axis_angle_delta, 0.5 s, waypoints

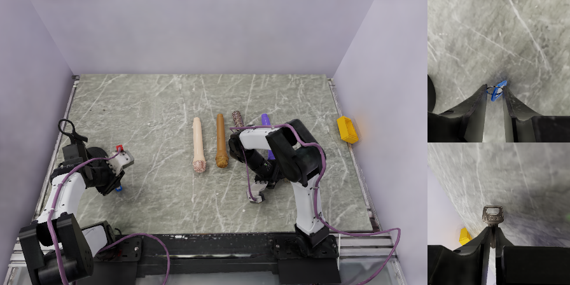R 238 -269 30, -27 -68 -69, 31 61 -73, 6. L 213 304 54, 43 -43 -79, -77 -63 -8, 19. Camera -181 9 964, 51 -3 -86, -2 -100 3

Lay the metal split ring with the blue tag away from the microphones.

right position: -1.6 -1.2 -0.3; rotation: -0.40 0.91 0.03 6.5; gripper: 0.0
left position: -2.2 -0.2 -1.7; rotation: -0.07 0.89 -0.44 4.8; gripper: 0.5
